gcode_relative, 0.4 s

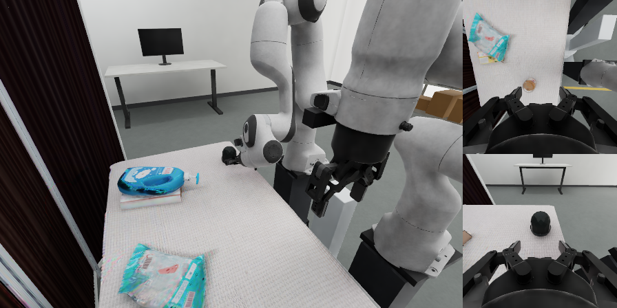R 282 -312 71, 0 -82 -57, -100 0 0, 85. L 337 253 322, 2 -2 -100, -100 -4 -2, 85. Camera 619 453 598, -32 -80 -51, -93 38 -1

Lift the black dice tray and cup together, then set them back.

T1 G91 G1 X-2.5 Y-3.1 Z-11.1 A-4.0 B0.1 C0.0 S84.9
